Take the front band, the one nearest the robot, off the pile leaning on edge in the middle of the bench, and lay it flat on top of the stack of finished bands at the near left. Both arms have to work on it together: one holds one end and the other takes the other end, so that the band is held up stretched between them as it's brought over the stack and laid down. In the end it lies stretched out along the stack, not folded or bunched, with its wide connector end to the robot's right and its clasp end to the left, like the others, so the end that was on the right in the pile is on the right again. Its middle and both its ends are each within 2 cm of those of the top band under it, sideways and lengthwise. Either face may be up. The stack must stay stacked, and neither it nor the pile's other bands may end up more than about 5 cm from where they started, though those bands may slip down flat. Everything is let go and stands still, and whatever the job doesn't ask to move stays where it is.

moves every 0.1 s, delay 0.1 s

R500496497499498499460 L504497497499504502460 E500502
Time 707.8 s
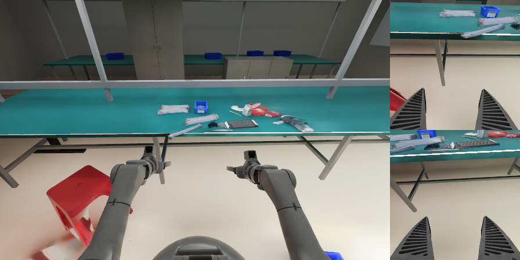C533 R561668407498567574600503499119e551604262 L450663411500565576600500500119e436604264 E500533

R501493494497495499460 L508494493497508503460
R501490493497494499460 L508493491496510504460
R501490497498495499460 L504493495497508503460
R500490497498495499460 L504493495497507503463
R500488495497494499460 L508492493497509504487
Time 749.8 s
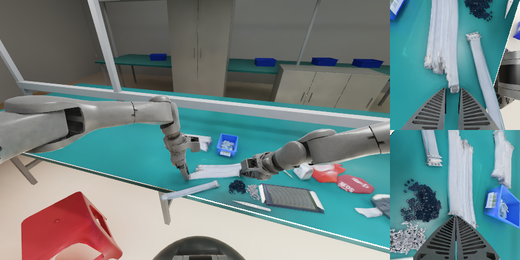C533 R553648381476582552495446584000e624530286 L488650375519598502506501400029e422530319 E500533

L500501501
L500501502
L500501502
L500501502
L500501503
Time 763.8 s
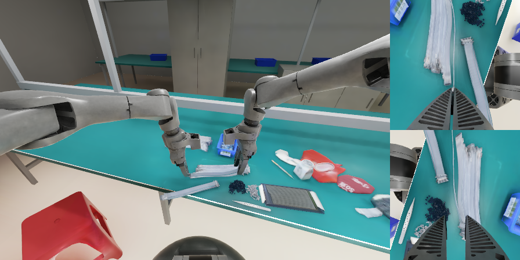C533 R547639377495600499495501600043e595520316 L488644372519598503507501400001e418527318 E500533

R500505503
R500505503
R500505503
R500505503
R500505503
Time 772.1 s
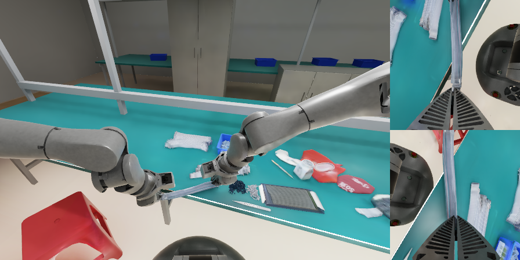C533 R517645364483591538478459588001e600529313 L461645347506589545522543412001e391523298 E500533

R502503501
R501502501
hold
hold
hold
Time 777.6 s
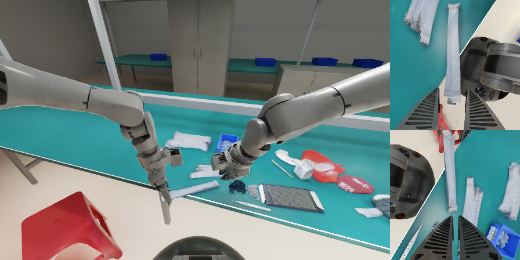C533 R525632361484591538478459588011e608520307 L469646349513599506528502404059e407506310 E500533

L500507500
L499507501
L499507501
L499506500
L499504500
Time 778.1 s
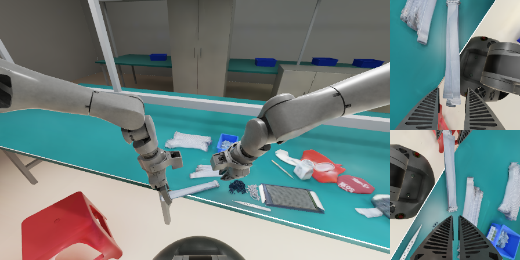C533 R525632361484591538478459588011e608520307 L470648349513599506528502404059e408507311 E500533

L499503501
L499502501
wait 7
L500501501
L500502501
L500502500
L500502500
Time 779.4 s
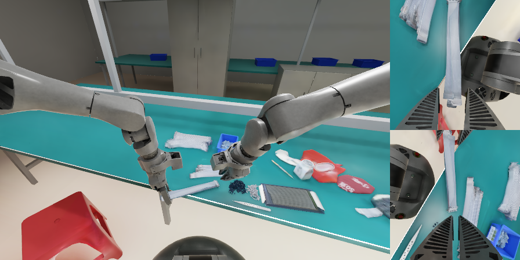C533 R525632361484591538478459588011e608520307 L469649349513599506528502404059e408508311 E500533

hold
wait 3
L500500500499500500495
L500500500499500500495
L500500500500500500495
L501500500500500500495
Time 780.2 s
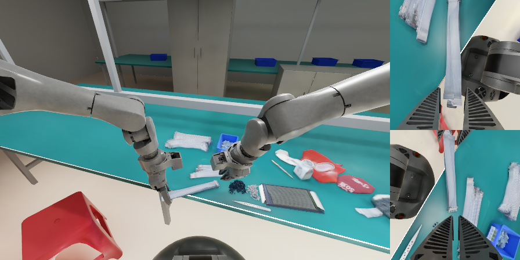C533 R525632361484591538478459588011e608520307 L469650349513599505528501404054e408508311 E500533

L500500500500499500495
L500500500500499500495
L500500500500500500495
L500500500500500500495
L500500500500500500495
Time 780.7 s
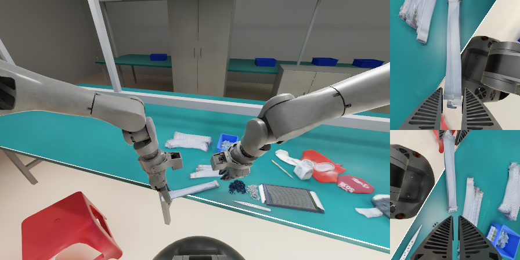C533 R525632361484591538478459588011e608520307 L469650349513599506529502404044e408508311 E500533

L500500500500500500495
L500500500500500500495
L500500500500500500495
L500500500500500500495
L500500500500500500495
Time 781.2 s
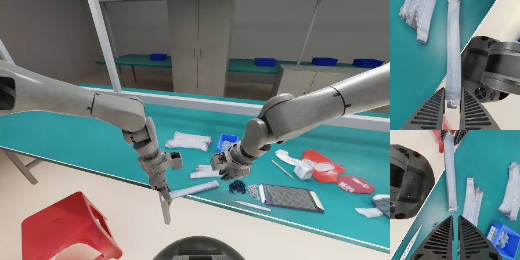C533 R525632361484591538478459588011e608520307 L469650349513599506529502404034e408508311 E500533

L499500500500500500495
L499500500500500500495
L500500500500500500495
hold
hold
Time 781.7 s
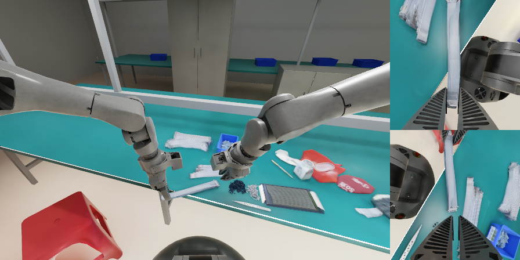C533 R525632361484591538478459588011e608520307 L469650349513599506529502404025e408508311 E500533

hold
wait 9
L500500500500500500525
L499500500500500500525
L499499500500500500515
L499498500
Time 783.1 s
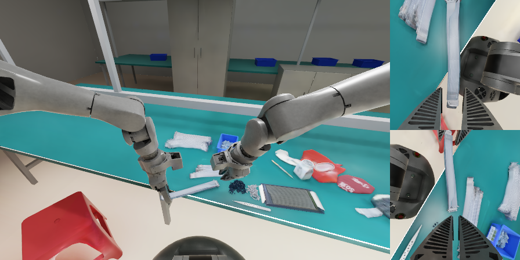C533 R525632361484591538478459588011e608520307 L470650349513599506528502404048e408508311 E500533

L498490500
L497482499
L493471498
L489464497
L487467497
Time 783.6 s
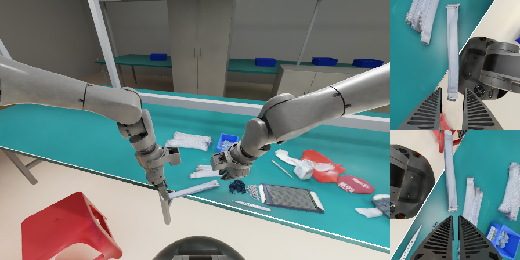C533 R525632361484591538478459588011e608520307 L468641348513599505528501404049e406504308 E500533

L485474496
L490486498
L496495501
hold
hold
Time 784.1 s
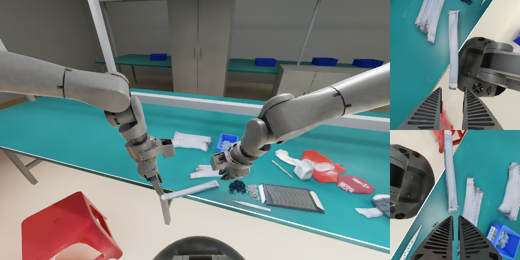C533 R525632361484591538478459588011e608520307 L464633347514599506528502404049e401498303 E500533

hold
hold
hold
hold
hold
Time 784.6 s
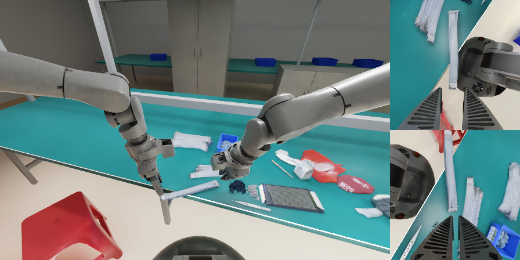C533 R525632361484591538478459588011e608520307 L464633347514599506528502404049e401498303 E500533

hold
hold
hold
hold
hold
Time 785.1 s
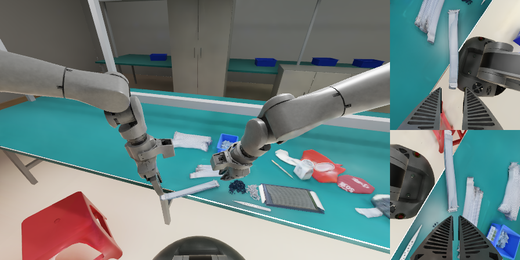C533 R525632361484591538478459588011e608520307 L464633347513599506528502404049e401498303 E500533

done
